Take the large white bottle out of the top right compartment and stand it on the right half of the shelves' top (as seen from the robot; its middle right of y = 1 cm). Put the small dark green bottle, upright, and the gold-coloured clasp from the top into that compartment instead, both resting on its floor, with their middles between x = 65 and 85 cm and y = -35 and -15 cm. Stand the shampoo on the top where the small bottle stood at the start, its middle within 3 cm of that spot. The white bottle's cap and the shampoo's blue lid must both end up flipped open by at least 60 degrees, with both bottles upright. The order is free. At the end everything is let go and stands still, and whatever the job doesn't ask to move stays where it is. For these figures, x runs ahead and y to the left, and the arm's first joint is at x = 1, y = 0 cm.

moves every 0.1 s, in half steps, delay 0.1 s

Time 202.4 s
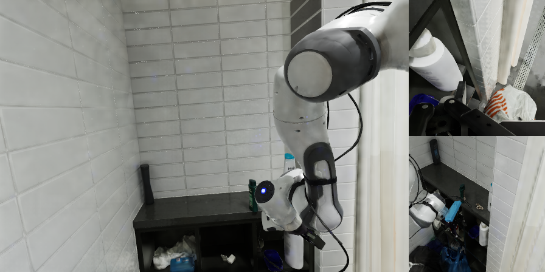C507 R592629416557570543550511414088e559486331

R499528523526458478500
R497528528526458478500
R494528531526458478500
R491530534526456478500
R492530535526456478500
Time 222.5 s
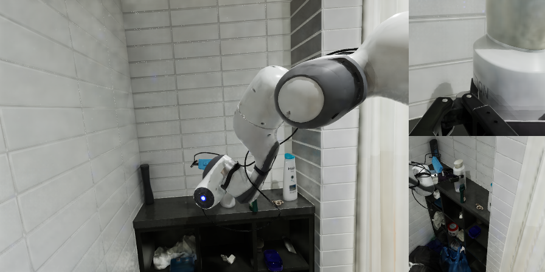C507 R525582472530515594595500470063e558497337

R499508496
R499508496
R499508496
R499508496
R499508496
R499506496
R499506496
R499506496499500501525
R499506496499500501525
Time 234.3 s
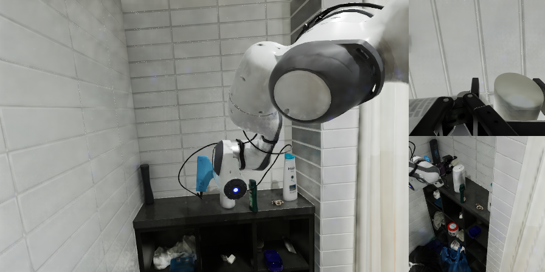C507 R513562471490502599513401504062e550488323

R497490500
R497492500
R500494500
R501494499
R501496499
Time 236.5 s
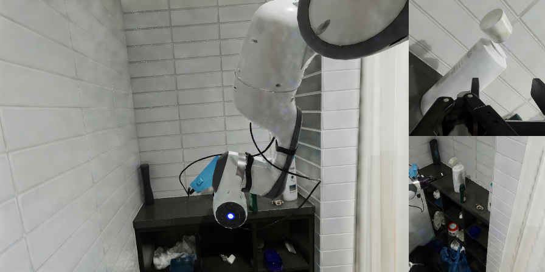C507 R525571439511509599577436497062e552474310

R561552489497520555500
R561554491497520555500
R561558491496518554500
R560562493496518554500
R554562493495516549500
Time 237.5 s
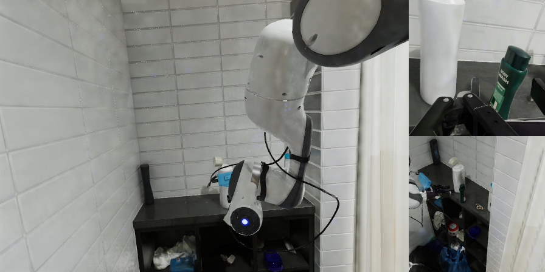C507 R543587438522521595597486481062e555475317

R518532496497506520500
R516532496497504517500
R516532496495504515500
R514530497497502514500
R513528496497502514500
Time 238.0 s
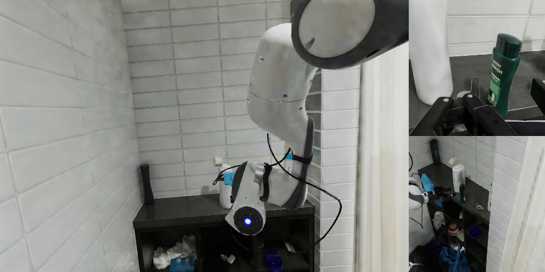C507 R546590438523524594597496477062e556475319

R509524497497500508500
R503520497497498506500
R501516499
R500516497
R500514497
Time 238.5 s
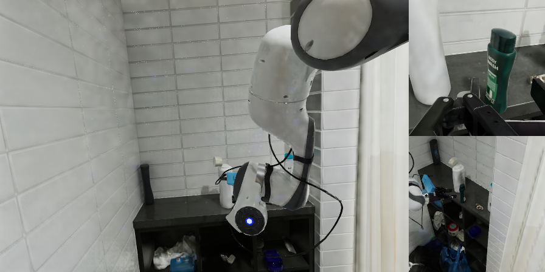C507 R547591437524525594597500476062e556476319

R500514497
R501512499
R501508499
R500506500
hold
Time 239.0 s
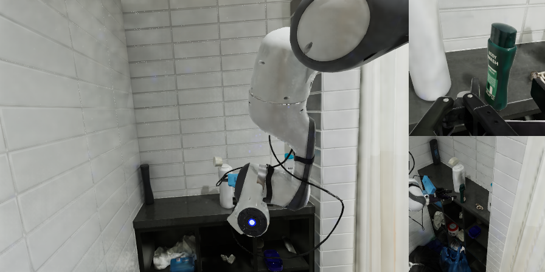C507 R547593437522526594597500477062e556476320

hold
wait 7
R505506526
R512516547
R512516547
R514518553
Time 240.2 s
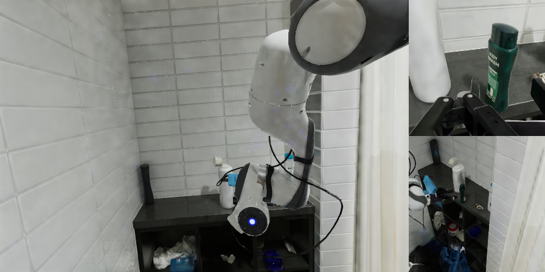C507 R548593441522526594597500477062e556478322

R512516553
R505514545
R503510544
R502508540
R502506534
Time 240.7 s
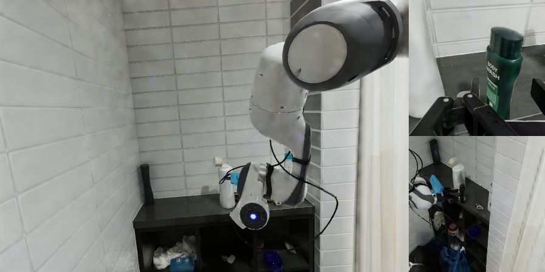C507 R550595448522526594597500477062e557481326

R501506530
R502504526
R501504524
R501504524
R502504526
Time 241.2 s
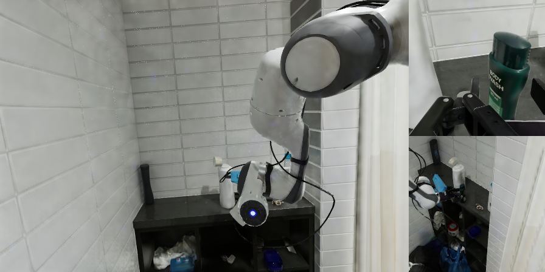C507 R551595452522526594597501477062e557483328

R502504520
R500502514
R498502510
R497502506
R498502504
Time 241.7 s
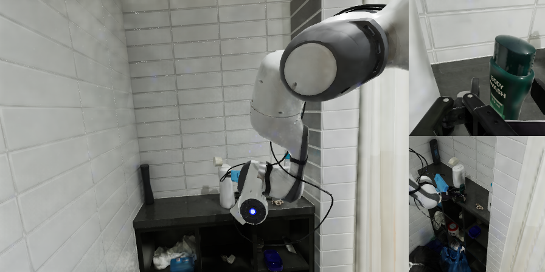C507 R551595454522526594597501477062e558484329

R498502504
R500500506
R498500504
hold
hold
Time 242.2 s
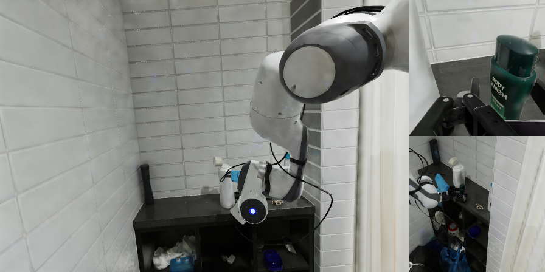C507 R551596455522526594597500477062e557485330

hold
hold
hold
hold
hold
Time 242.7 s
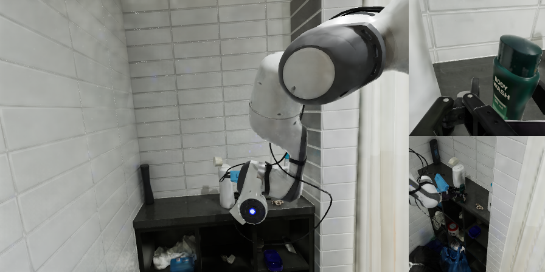C507 R551596455522526594597500478062e557485329

R503500497
R504500499
R503500497500502500460
R503500497500502500460
R503500497500502500460
R503500497500502500460
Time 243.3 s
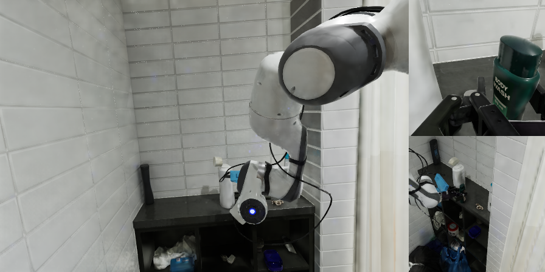C507 R551596455522526594597500478041e557485329

R503500497500502500460
R503500497500502500466
R503500497500502500466
R501500499500500500466
hold
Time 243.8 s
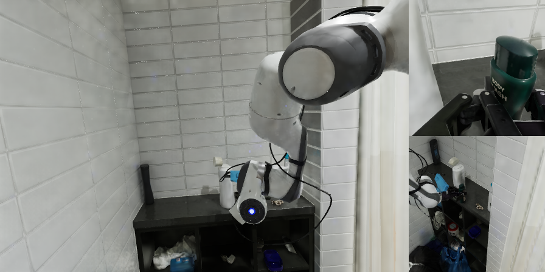C507 R551596455522526594597500477034e557485329

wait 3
R502484496
R500470494
R500454492
R497440489
R496446490
R497456491
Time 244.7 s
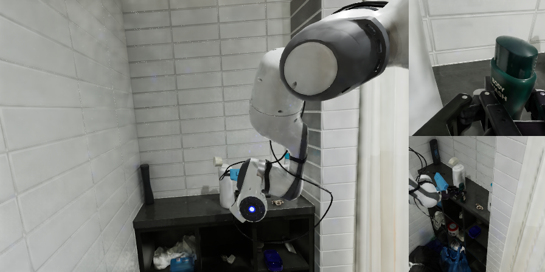C507 R551592454522526594597499477034e557483328

R500470492
R503480494
R502484496
R499484499
R499484499
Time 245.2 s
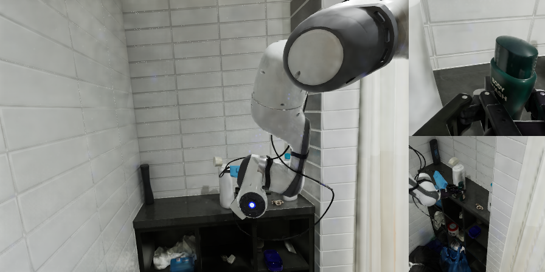C507 R551590454523526594597499477034e558480327

R499486499
R499492499
hold
hold
hold
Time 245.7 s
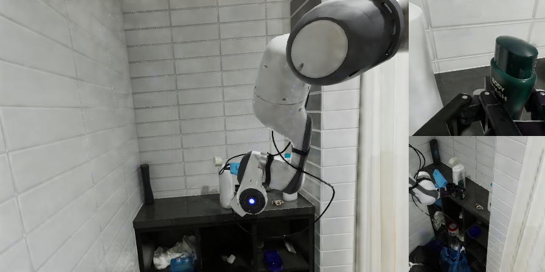C507 R551588453522526594597500477034e559478326

R499504501
R497502503
R497502503
R497502503
R498502504
R498502504
R498502504
R494500473
R489498445
R487496443
R492488425
R501482414
R508482404504506504490
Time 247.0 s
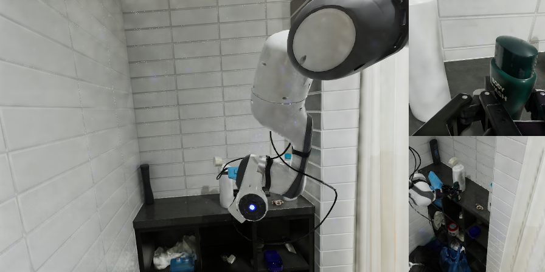C507 R547590445520527594598498480034e558477322

R525502404504506504490
R537524412504506504490
R538526433504506504490
R543542456504506504490
R544552474504504504490
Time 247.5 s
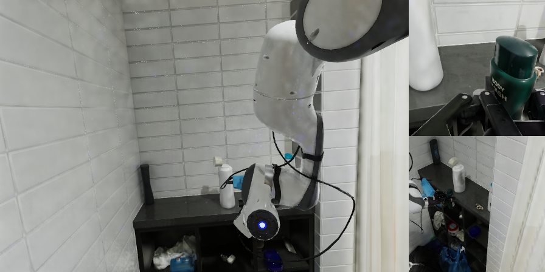C507 R552594431522528594598497478034e556474318

R546564487504502504490
R547578497507502504490
R549586503507502504490
R548592507507500504490
R532572511504500504490
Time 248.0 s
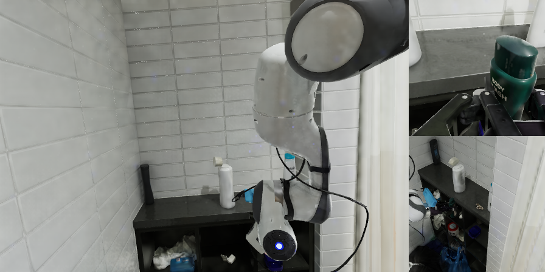C507 R561606428522527594597497478034e553481321

R529574513504500504490
R531576515506500506490
R535584514506500506490
R531572512506500506490
R532578511506500506490
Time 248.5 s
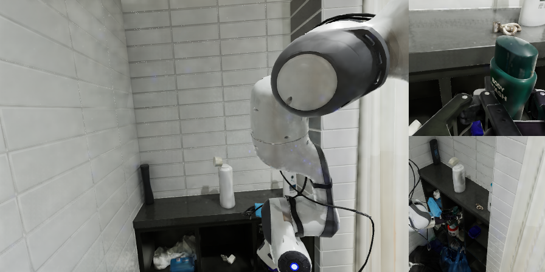C507 R568619428522527594598497478034e550491325

R534582512506500506490
R538590511506500506490
R531574512506500506490e510566543
R532580511504500507490e512572544
R535584511504502507490
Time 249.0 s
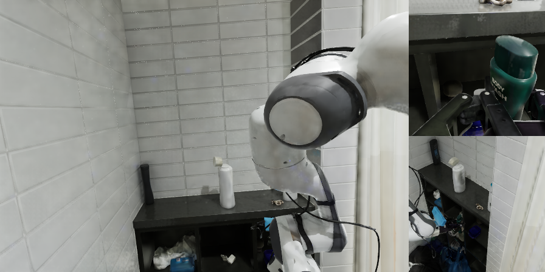C507 R575631429521527594598497479034e549502330

R541590511503502506490
R531576509503502506490
R534580509504500507490
R537584509504500507490
R542594509506500506490
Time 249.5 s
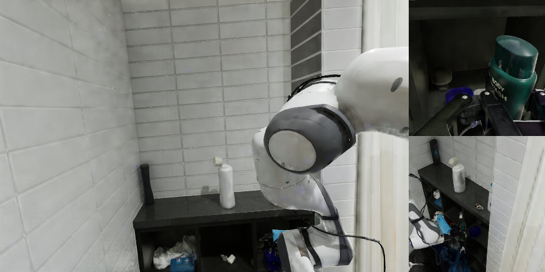C507 R582643429521527594598497479034e551513335

R532576508506502506490
R534580515504502507490
R533584523504500507490
R531576526504500507490
R526564550504502507490
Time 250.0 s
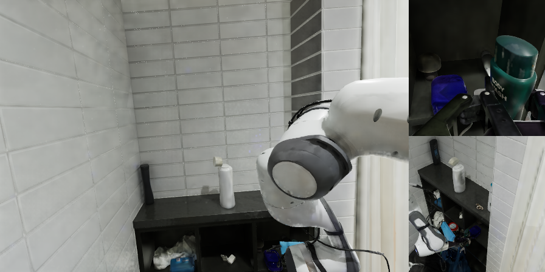C507 R588655432520527594598496480034e554525339

R518552571504502507490
R510536562504502507490e551540539
R507530571e556534541
R507528574
R504530582
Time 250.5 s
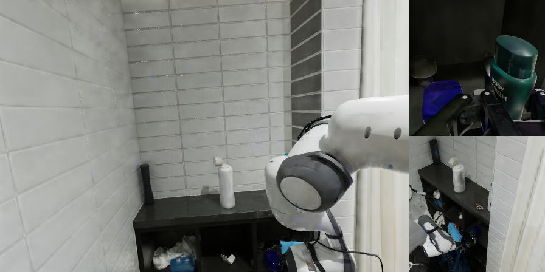C507 R590659444519525595598499480034e560532344

R502530586
R502534589
R502536589e576554536
R504538588e581560533
R505538581
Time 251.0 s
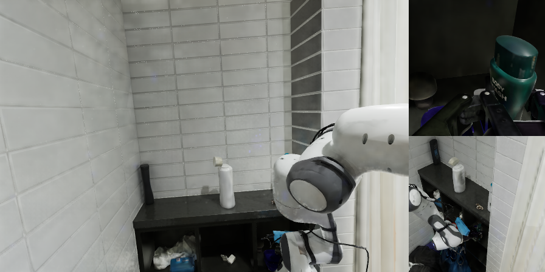C507 R589660460519525595598498480034e569537349

R507536565
R504534554
R500534544
R499532537
R502530528e554542510
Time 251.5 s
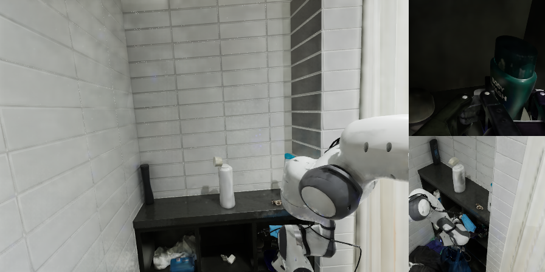C507 R589662470519525595598498481034e577544352

R505532523498504504490e555540508
R508534517498504504490
R512532516500504506490
R510534510500504506490
R507536504498504504490
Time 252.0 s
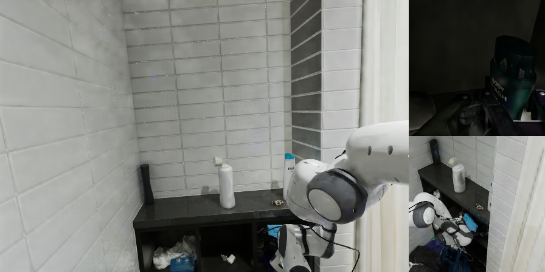C507 R589664474519525595598498481034e582548353

R504534502498504504490
R506530500498504504490
R508524500500506506490e531524501
R510520499500506506490e528518503
R513516499500506506490
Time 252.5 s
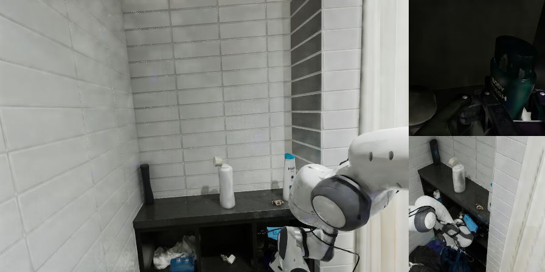C507 R588667474518526595598498482034e585552352

R514512500501506504490
R513510499501506504490
R510510499
R506506500
R503504500
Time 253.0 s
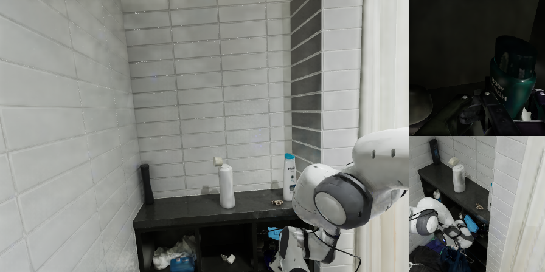C507 R589668474520526594598500479034e587553353

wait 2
R499502496
R499502496
R499502496
R499502496
R499502496
R499502496
R499502496
R500502497499500499528
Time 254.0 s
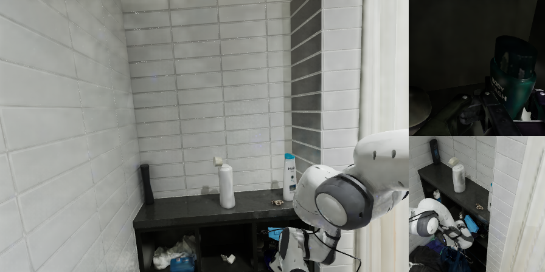C507 R589668475521526594598500479034e588553352

R500502497499500499528
R500502497499500499528
R499500499500500500521
R499496501500500500512
R498494504
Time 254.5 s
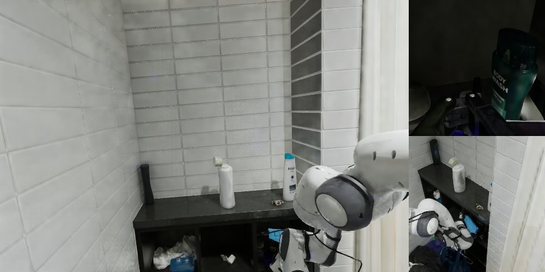C507 R590670474521526594598500479062e588554352

R498492504
R498492504
R498494504
R498494504
R500494503
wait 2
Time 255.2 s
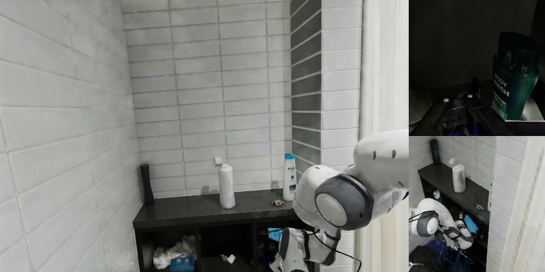C507 R589669474520526594598500479062e587553352

R495496469
R490492440
R489490439
R485474426499500501516
R489458419497500503516
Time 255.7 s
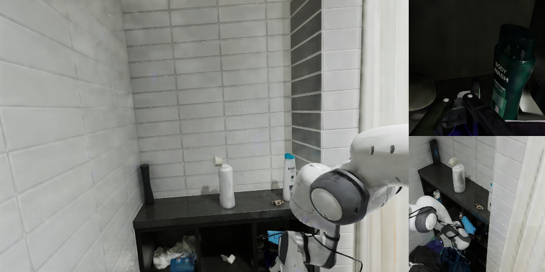C507 R587669468520526594598499480063e583547353

R495452425496500504514
R496420418490498504505e460352510
R498390414486498505500e463320505
R498362408481496507500
R495342402477496508500
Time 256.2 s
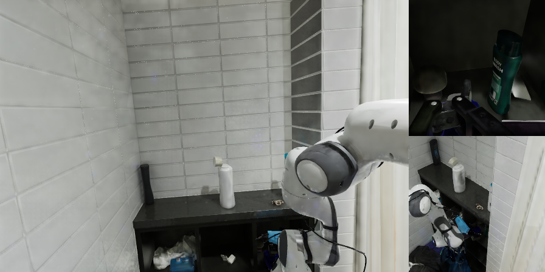C507 R584658456518531593598498481078e576528353

R496376418481498507500
R498376414480498508500
R499376412479496507500
R498366408477496508500
R496352407476496507500
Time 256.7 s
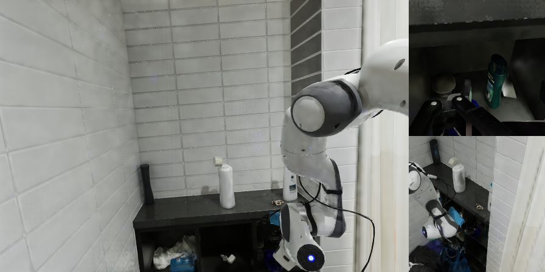C507 R582637443515543589599497484078e575498348

R495344411477496508500
R493342415476494507500
R494358445477494505500
R495372472479492504500
R497400520479492504500
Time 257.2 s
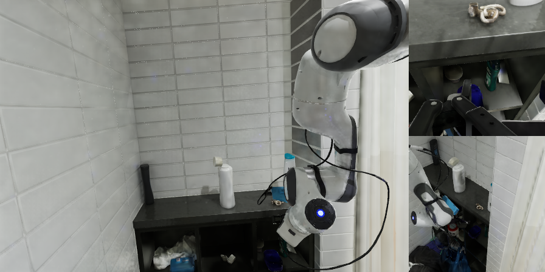C507 R579613430511557581599499487078e580473337

R499426557480492502500
R503456558484494501500
R505480578489496500500
R504498582489496500500
R501506585489496500500e514544550
